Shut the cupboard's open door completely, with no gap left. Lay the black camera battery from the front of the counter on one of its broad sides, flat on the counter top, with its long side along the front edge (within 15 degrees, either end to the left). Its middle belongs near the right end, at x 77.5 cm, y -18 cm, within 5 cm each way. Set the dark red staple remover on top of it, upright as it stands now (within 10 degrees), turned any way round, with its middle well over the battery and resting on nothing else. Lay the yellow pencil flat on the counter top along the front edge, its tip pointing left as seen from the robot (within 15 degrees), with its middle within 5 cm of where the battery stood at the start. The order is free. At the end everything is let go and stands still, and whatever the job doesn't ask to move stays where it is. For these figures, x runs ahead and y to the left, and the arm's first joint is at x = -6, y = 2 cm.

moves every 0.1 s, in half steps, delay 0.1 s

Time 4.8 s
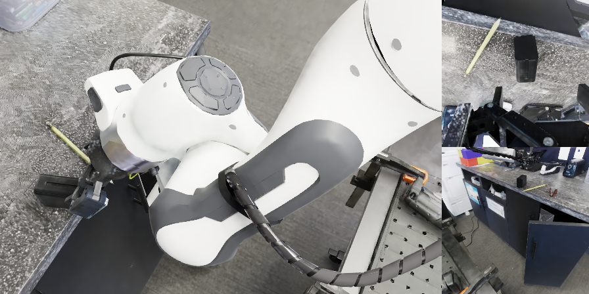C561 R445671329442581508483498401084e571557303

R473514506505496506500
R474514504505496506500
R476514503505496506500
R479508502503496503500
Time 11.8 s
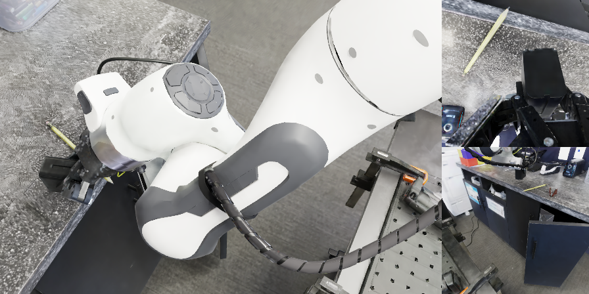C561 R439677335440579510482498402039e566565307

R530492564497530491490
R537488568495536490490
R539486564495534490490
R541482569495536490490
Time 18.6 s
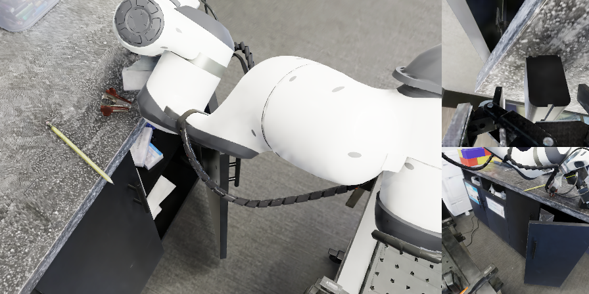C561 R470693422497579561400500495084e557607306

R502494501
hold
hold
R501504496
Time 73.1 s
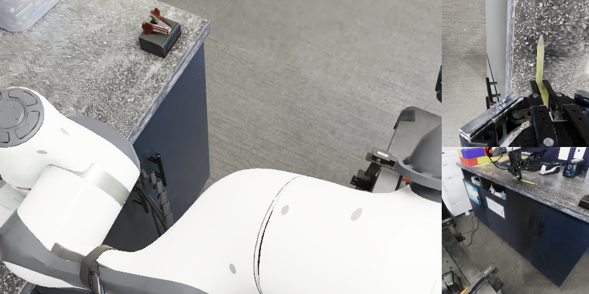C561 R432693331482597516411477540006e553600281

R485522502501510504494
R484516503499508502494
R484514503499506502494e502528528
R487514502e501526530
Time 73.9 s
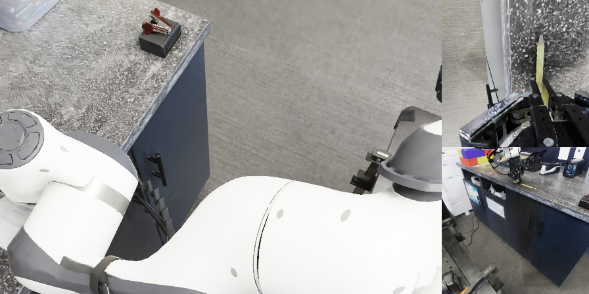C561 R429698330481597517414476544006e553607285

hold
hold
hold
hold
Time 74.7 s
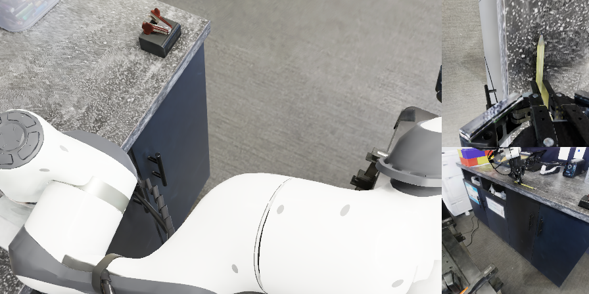C561 R429699331481597518414475545015e553609286

R503500497
R504500499
hold
R504500499
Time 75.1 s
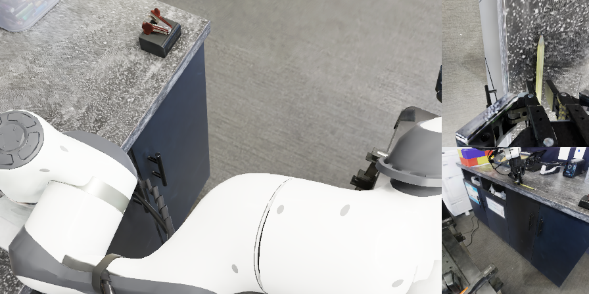C561 R429699331481597517414475545015e553608286

R504500499
hold
R504500499
R508482496
R511464493
R521434498501494498516
R529408501500490500516
R544390526500480500540
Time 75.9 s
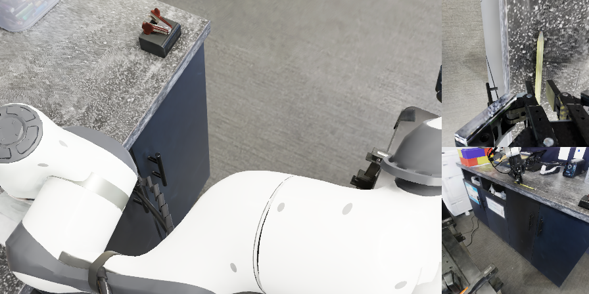C561 R430694331482597517413476543027e554602283

R562384549499472502532
R575388568499466502540
R582396574497464501540
R563428547497474501532
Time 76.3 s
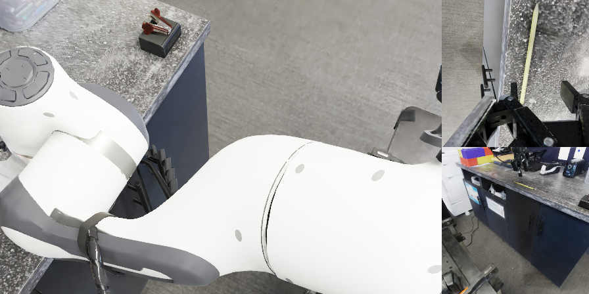C561 R437678341480597515407477528060e555587280

R540456519497486503524
R518478497498494506515
R504490493500498506506
R499492497502498507500
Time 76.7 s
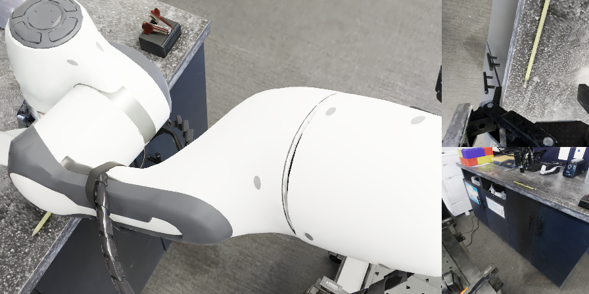C561 R443674343481597512405479523084e557578279

R497490503502500507500
R498486506500500506500
R498486506
R498488506
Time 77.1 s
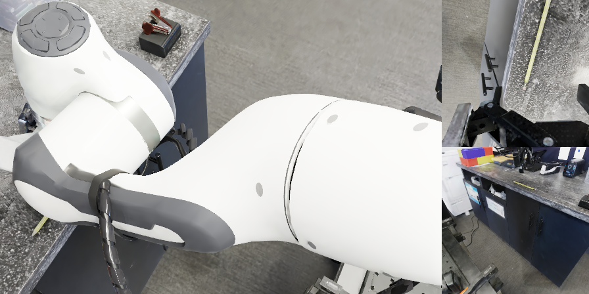C561 R442673343478597512406476522084e558577278

R499494504
hold
hold
R499504502
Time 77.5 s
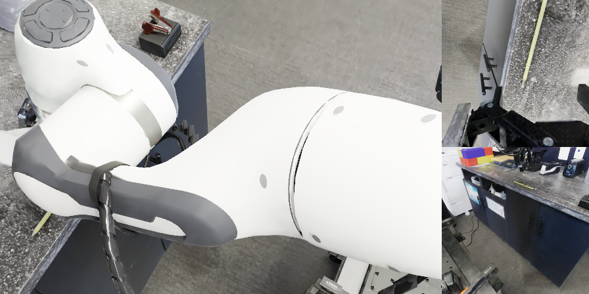C561 R443672343478597512406476523084e558576278

hold
hold
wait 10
R496498501
R496498501
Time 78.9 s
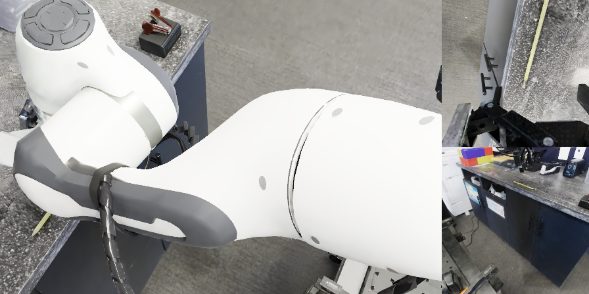C561 R443673343478597512406476523084e558576278

R496498501
hold
hold
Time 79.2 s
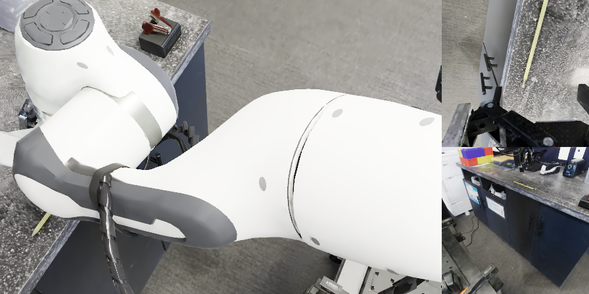C561 R443672343478597512406476522084e558576278

done
